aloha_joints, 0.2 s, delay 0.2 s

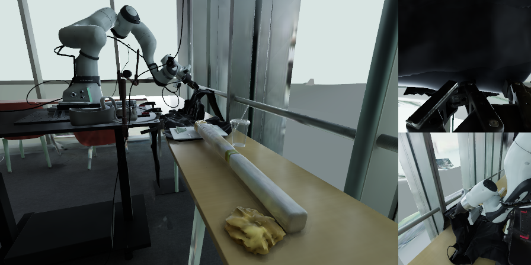R joints 59 57 -40 -114 -5 204 47, 691 261 217, 74 6 -67, -8 100 0, 37. Camera 258 -1316 372, 25 93 -28, 96 -26 0
[1.030, 0.993, -0.704, -1.994, -0.096, 3.562, 0.828, 0.42]

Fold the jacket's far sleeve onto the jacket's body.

[1.032, 0.957, -0.710, -2.015, -0.114, 3.564, 0.815, 0.00]
